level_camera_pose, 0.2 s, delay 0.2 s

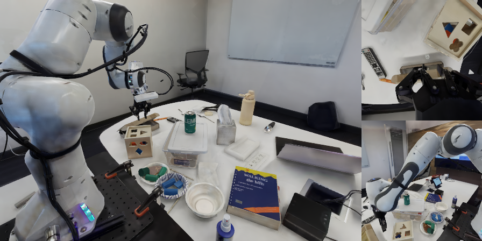R -259 482 1009, -1 100 0, -81 -1 -59, 44. Camera 646, -1 45 89, 100 2 0
R435620502499600500419499441044

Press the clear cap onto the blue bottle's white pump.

R434638502499600500419499442044
